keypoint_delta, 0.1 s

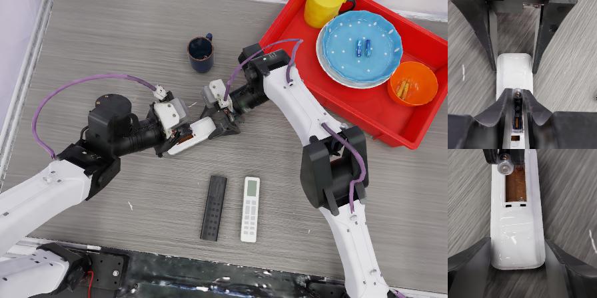R -36 736 224, -85 36 -39, -41 1 91, 49. L -80 668 197, 80 46 39, 44 0 -90, 9. Camera 756, 0 98 22, 100 0 0

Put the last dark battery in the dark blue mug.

R503500501495504514507503489 L496475527486509517492510500
